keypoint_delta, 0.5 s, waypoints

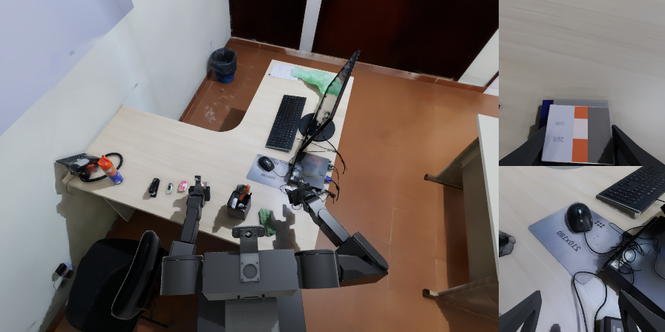R 199 1188 645, -39 51 77, 89 0 45, 67. L -248 1292 706, 4 59 81, 100 -2 -3, 52. Camera 1321, 0 84 54, 100 1 0

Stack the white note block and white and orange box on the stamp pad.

R500500500496500498504500502 L491495502456499503538496500
